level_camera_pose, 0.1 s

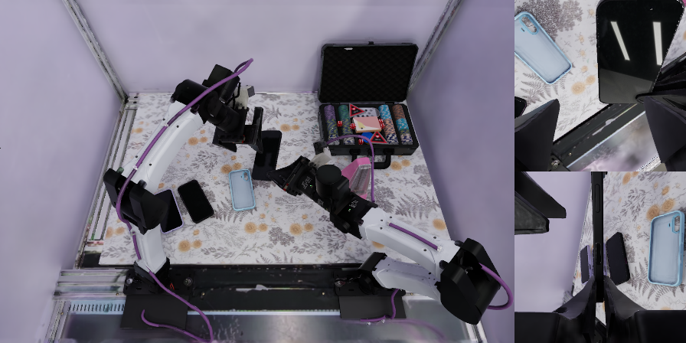R 35 744 421, -65 23 72, 52 83 19, 8. L -37 705 485, 49 85 19, 85 -42 -33, 86. Camera 965, -1 87 50, 100 1 0
R509686355435523572552583519008 L491676371549585519585458467086

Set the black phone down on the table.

R509686355435523572552583519000 L499675372550584520585457470085
